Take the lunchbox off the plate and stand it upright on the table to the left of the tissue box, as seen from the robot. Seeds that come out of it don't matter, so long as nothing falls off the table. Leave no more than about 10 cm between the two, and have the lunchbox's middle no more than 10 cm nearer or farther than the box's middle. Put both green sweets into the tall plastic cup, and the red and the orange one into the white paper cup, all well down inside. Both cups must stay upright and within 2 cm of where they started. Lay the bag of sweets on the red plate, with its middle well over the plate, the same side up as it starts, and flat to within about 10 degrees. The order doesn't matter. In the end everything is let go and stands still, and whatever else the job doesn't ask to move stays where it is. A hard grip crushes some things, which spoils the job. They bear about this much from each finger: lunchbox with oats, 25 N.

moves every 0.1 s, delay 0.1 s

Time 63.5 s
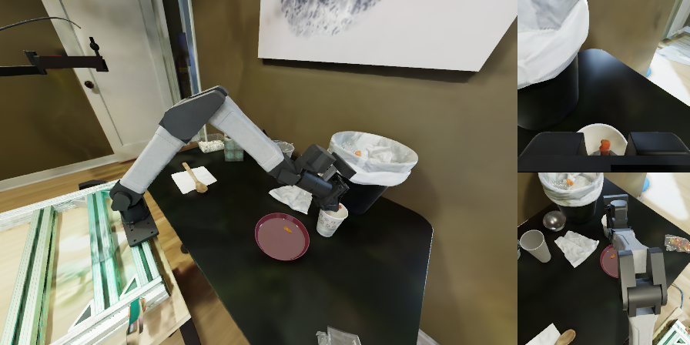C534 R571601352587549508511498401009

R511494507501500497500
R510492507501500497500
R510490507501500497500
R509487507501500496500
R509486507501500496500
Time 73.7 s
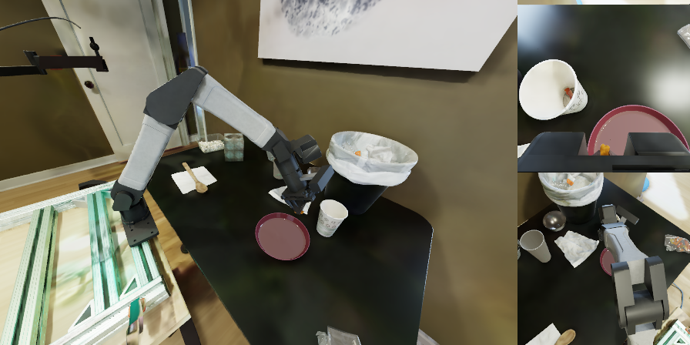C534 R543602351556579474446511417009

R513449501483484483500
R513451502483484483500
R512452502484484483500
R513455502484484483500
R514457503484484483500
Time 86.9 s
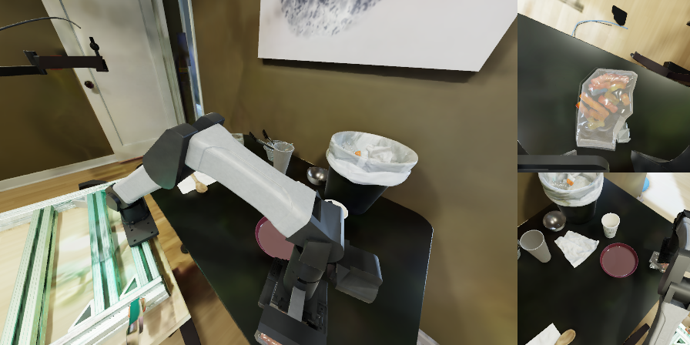C534 R530616296495599490409499541075

R510500516505512498500
R508500515504508498500
R506500513503504498500
R504500511503501499500
R502500511
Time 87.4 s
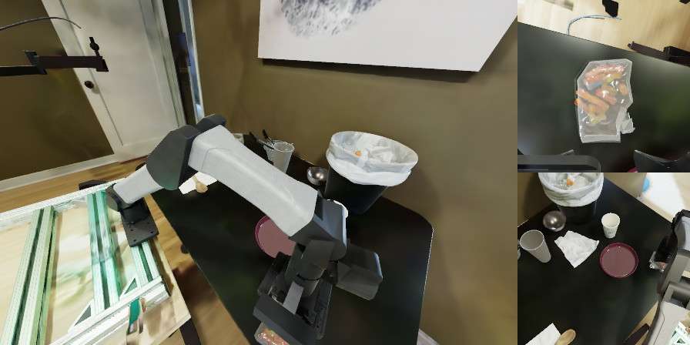C534 R532615297495600492414500551074

R502500510
R503500510
R502500509
R501500506
R500501503
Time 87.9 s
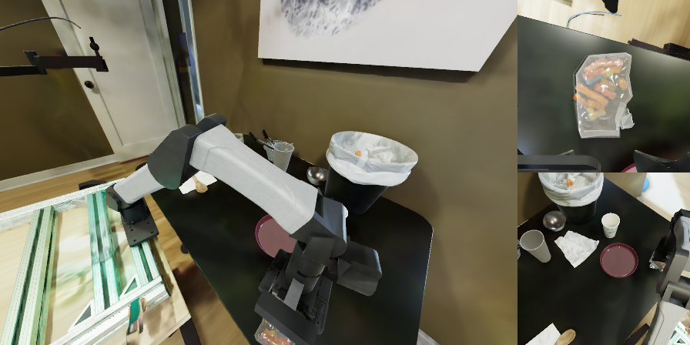C534 R533615300496600494413500550074

hold
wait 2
R495507492500502500500
R492513484500504500500
R488519482500505501500
R485522479500506502500
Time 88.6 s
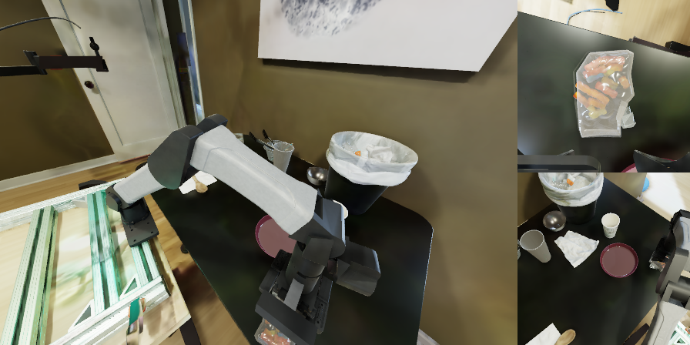C534 R533617298497600494414501551074

R487518485500505502500
R489517491501503502500
R492515495
R494517496
R493518496
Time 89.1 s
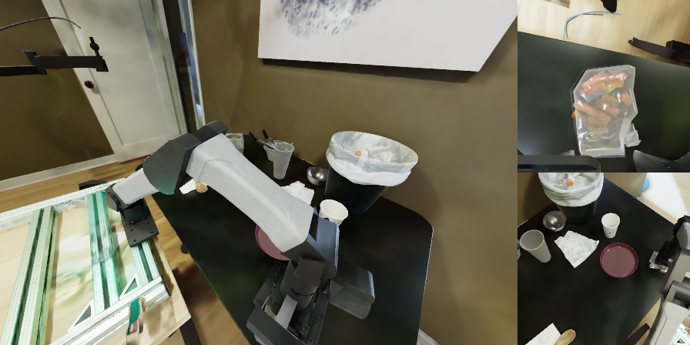C534 R531621295497600494416501554074

R492515497
R492514497
R493513496
R493513496
R492514497
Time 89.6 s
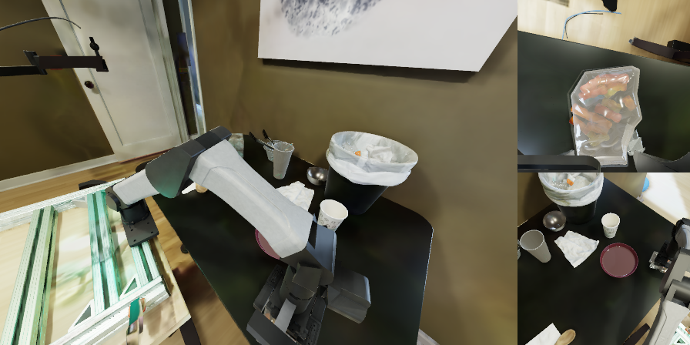C534 R531625294497600494416500554074

R492515497
R493515497
R492512497
R492509497
R493506497
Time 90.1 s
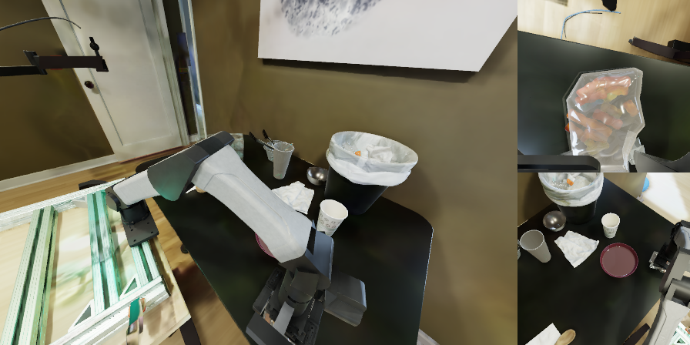C534 R531628294496600495416500554074

R494505496
R494505497
R494505497
R496503499
R498502500
R498501500
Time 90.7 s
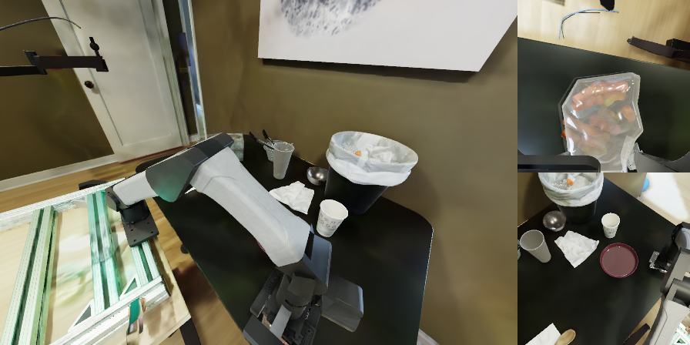C534 R530629294496600496417499555074

R498501500
R498501500499500501473
R498501500499500501473
R496501501500500502487
R496501501500500502491
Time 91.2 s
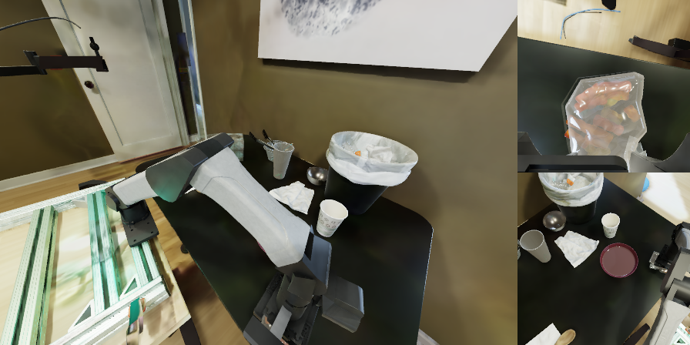C534 R530630293497600495417500556057

R496481501499500500491
R495462501498500499491
R490443504
R494424502496500494490
R507430497495500490490
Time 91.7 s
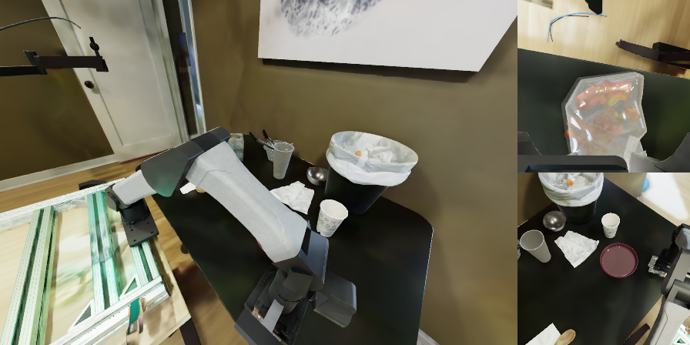C534 R522624297489599499417491555057

R511437505495496489490
R507450516496493492490
R505463529497489495490
R511469539498484495490
R515474544498481494490
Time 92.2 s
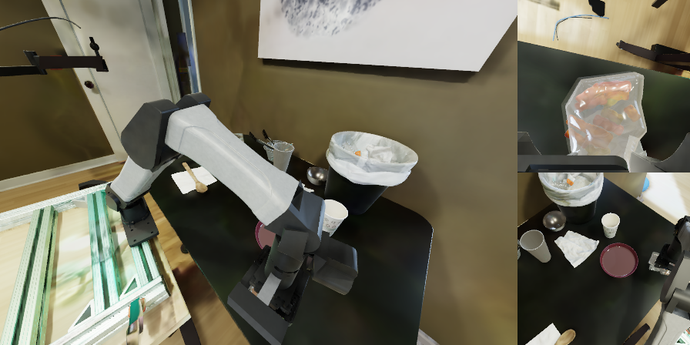C534 R522612302492600496414495551057

R515476544498481494490
R514477542498482494490
R516476541498482493490
R518476540498482492490
R519476541498482491490
